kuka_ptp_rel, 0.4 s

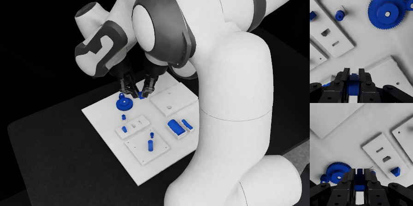R joints 23 22 15 -120 0 158 114, 508 156 131, 16 24 -96, -84 55 0, 11. L joints -14 18 14 -120 -26 123 -85, 529 188 126, -19 -29 -94, 84 -54 0, 11. Camera -178 507 884, 60 -34 -73, -51 -86 -2

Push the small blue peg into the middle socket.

R: PTP_REL {A1 0.00, A2 0.00, A3 -0.04, A4 0.00, A5 0.00, A6 0.06, A7 0.00}
R: GRIP(51.8)
L: GRIP(0.0)
